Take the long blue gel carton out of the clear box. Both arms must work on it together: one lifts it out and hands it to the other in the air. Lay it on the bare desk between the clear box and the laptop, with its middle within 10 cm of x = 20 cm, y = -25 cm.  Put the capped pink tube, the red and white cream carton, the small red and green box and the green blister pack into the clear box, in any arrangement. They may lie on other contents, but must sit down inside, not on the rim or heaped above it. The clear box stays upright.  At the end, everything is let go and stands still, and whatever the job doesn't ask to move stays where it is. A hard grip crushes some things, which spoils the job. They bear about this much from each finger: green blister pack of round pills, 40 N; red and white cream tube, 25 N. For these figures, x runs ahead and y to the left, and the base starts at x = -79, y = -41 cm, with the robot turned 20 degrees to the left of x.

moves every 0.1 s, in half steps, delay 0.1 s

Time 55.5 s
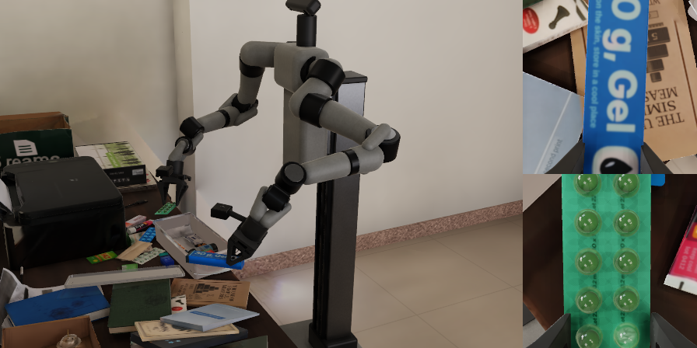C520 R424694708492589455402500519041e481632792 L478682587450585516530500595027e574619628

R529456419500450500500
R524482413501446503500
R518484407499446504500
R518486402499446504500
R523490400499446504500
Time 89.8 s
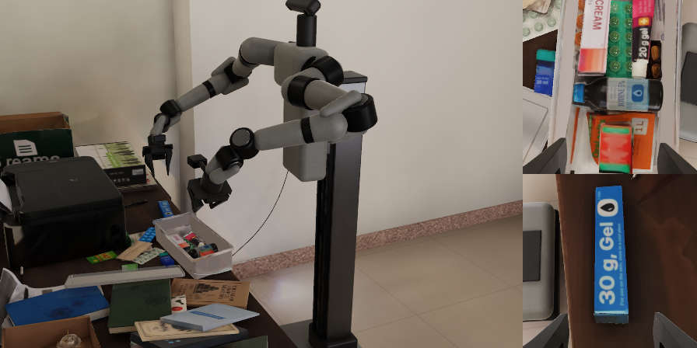C520 R412683741519576438404500471045e476606809 L457668636471585545585500553048e555595613

R495492496
R495492496
R496492499
R496494499
R498496499
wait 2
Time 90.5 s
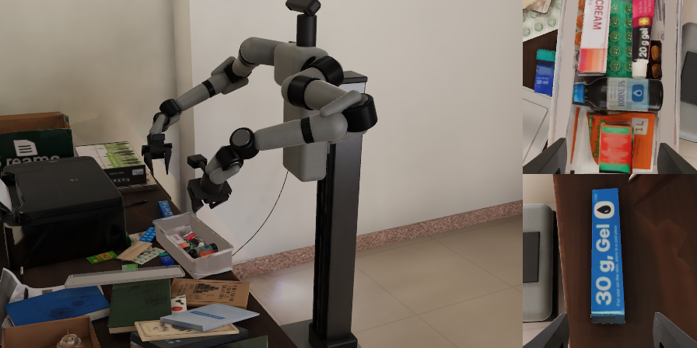C520 R411682741519575437404500471045e476606809 L457668636471585545585500553048e555595613

hold
hold
hold
hold
hold
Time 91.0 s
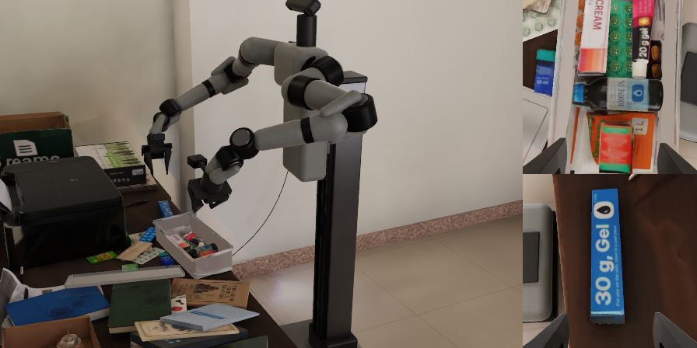C520 R411682741519575437404500471045e476606809 L457668636471585545585500553048e555595613

hold
hold
hold
hold
hold
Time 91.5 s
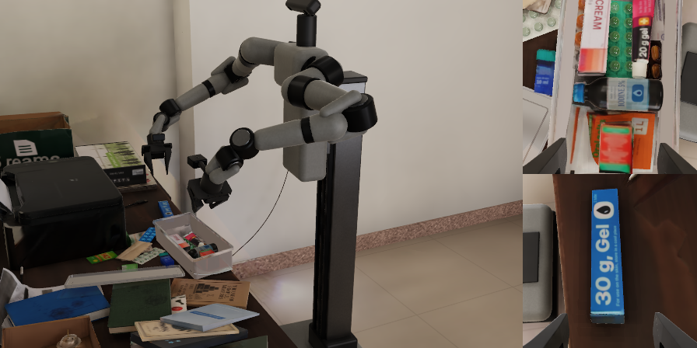C520 R411682741519575437404500471045e476606809 L457668636471585545585500553048e555595613

hold
hold
hold
hold
hold
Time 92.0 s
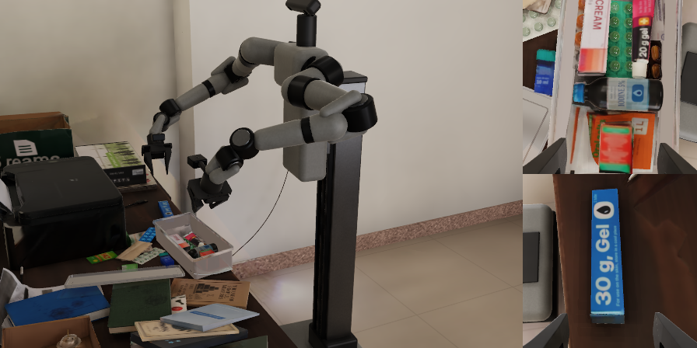C520 R411682741519575437404500471045e476606809 L457668636471585545585500553048e555595613

done
